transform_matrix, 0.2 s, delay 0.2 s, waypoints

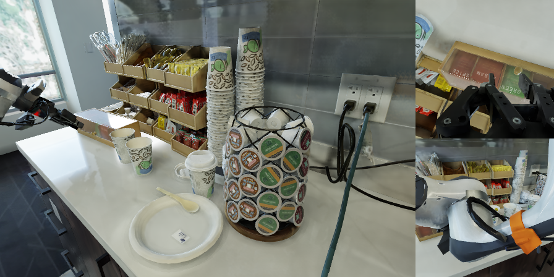R 743 313 106, 55 -43 -72, 29 90 -31, 44. Camera 38 -473 453, 86 29 -42, 30 -95 -4
matrix: -0.784 0.293 0.548 0.743 0.038 0.903 -0.428 0.313 -0.620 -0.315 -0.719 0.106; gripper: 0.044

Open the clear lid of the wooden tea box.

matrix: -0.741 0.298 0.601 0.758 -0.002 0.895 -0.446 0.331 -0.671 -0.331 -0.663 0.089
